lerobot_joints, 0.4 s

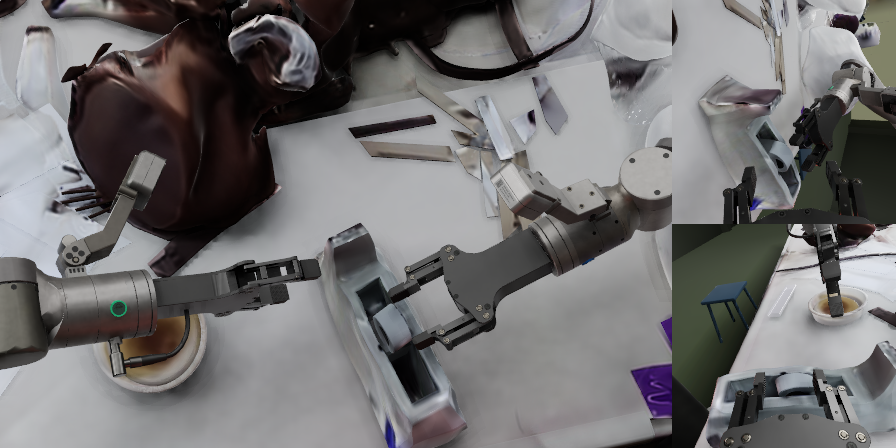R joints 60 38 -111 -64 74 -31 65, 323 -33 103, -27 94 -20, 95 23 -20, 47. L joints -27 57 52 -93 -121 50 -6, 365 78 132, 11 -90 -43, -4 -43 90, 68. Camera 123 75 883, 36 -6 -93, -16 -99 0
{"right_j1.pos": 59.7, "right_j2.pos": 37.6, "right_j3.pos": -111.3, "right_j4.pos": -63.6, "right_j5.pos": 73.8, "right_j6.pos": -31.1, "right_j7.pos": 64.8, "right_grip.pos": 65, "left_j1.pos": -26.6, "left_j2.pos": 56.7, "left_j3.pos": 51.7, "left_j4.pos": -93.3, "left_j5.pos": -120.9, "left_j6.pos": 49.7, "left_j7.pos": -6.5, "left_grip.pos": 94}

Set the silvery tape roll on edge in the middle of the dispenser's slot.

{"right_j1.pos": 63.6, "right_j2.pos": 44.0, "right_j3.pos": -110.3, "right_j4.pos": -65.1, "right_j5.pos": 76.1, "right_j6.pos": -29.4, "right_j7.pos": 71.5, "right_grip.pos": 66, "left_j1.pos": -26.6, "left_j2.pos": 56.7, "left_j3.pos": 51.7, "left_j4.pos": -93.3, "left_j5.pos": -120.9, "left_j6.pos": 49.7, "left_j7.pos": -6.5, "left_grip.pos": 93}
